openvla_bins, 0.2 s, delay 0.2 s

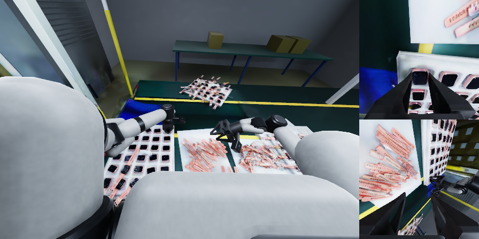R 182 84 584, -73 40 56, -68 -56 -48, 57. L -77 71 761, -4 70 71, 15 71 -69, 36. Base. Camera 641, 4 -70 -71

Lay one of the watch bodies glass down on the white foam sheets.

127 126 133 130 121 140 164 129 120 121 130 135 120 72 128 128 128
